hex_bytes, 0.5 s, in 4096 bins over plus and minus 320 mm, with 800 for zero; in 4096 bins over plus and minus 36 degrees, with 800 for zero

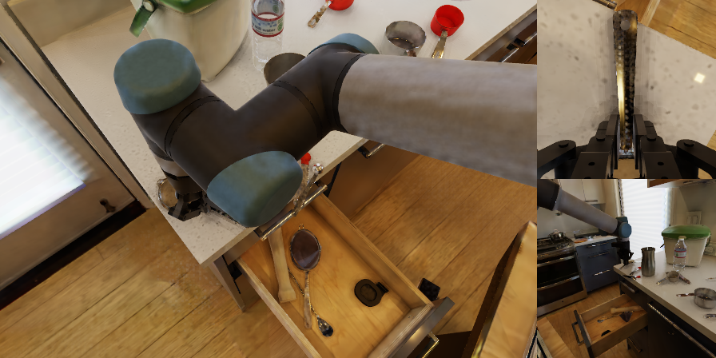R -102 523 229, 0 100 0, -43 0 -90, 10. Camera 552, 0 89 46, 100 0 0

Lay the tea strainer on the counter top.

8027FF7FC800800800FFF
